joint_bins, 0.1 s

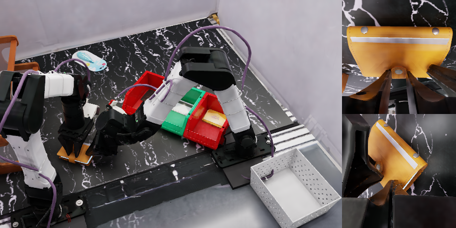R joints 77 111 55 14 26 83, 160 155 39, 59 55 -59, -6 -71 -71, 0. L joints -32 93 53 -56 -2 6, 177 203 39, -6 8 -100, -60 -80 -2, 20. Camera -579 169 964, 63 -24 -74, -36 -93 0

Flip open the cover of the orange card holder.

128 128 128 128 128 128 0 129 113 117 137 129 129 0
